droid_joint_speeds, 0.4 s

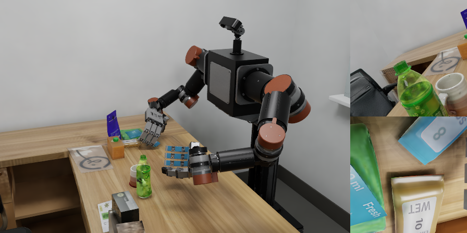R joints 116 -65 44 69 -52 46 -132, 385 -275 28, 41 -17 -90, -67 -72 -17, 74, tips -99 -54 143, -122 -144 145, -94 -160 142, -67 -177 139. L joints -139 -48 -38 64 -120 -91 12, 486 310 169, 91 -41 0, -41 -91 0, 96, tips -103 49 143, -130 163 143, -100 178 142, -71 192 140. Camera 936 1681 914, -32 -88 -34, -94 34 0

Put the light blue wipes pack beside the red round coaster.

[0.04, -0.06, -0.02, -0.09, 0.01, 0.00, -0.03, 0.68, 0.001, -0.018, -0.009, 0.042, 0.061, -0.015, 0.040, 0.063, -0.016, 0.038, 0.063, -0.017, 0.00, 0.00, 0.00, 0.00, 0.00, 0.00, 0.00, 0.31, 0.000, 0.000, 0.000, 0.000, 0.000, 0.000, 0.000, 0.000, 0.000, 0.000, 0.000, 0.000]
